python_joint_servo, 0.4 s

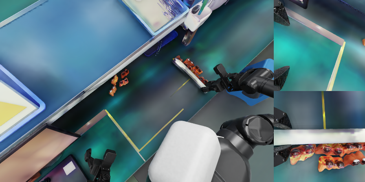R joints 89 -55 -49 -114 -68 28 11, 156 -525 22, 36 11 -93, 1 -99 -12, 39. L joints 37 71 -1 -155 29 64 12, 294 261 92, 56 -12 -82, -75 -48 -44, 92. Camera 214 40 1007, 22 -19 -96, -65 -76 0
right.servo_j([1.545, -0.957, -0.864, -1.990, -1.190, 0.488, 0.195])
right.gripper.move(0.039)
left.servo_j([0.652, 1.245, -0.009, -2.707, 0.505, 1.122, 0.204])
left.gripper.move(0.092)

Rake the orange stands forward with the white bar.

right.servo_j([1.537, -0.973, -0.873, -1.920, -1.174, 0.477, 0.244])
right.gripper.move(0.033)
